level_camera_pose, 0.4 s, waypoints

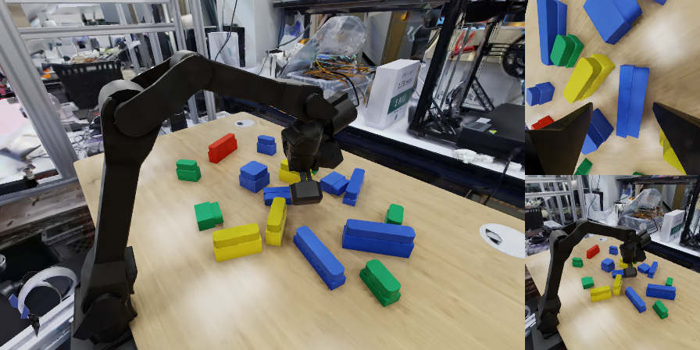R 71 338 494, 0 88 47, 7 47 -88, 70. Camera 414, -2 55 84, 100 4 0
R518585373500588547507547412070

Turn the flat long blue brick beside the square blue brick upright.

R518594375500588547507547412070
